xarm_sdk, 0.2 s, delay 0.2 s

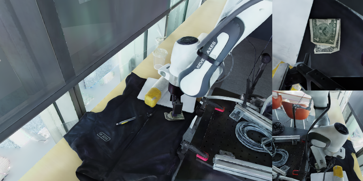R 464 -6 97, -1 1 -100, -53 85 1, 88. Camera 298 551 747, 40 -60 -69, -83 -55 0
arm.set_servo_cartesian([463.7, -6.1, 97.3, 179.4, -0.2, -147.9])
arm.set_gripper_position(850)

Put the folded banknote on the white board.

arm.set_servo_cartesian([469.0, -5.7, 93.4, 179.9, 0.3, -146.4])
